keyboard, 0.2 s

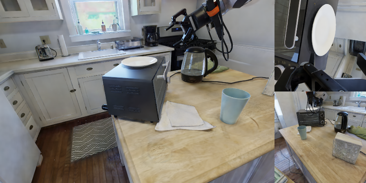R 146 72 647, -86 51 4, -51 -86 -2, 77. Camera 388, -3 46 89, 100 6 0

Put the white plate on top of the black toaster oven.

> f1 z11
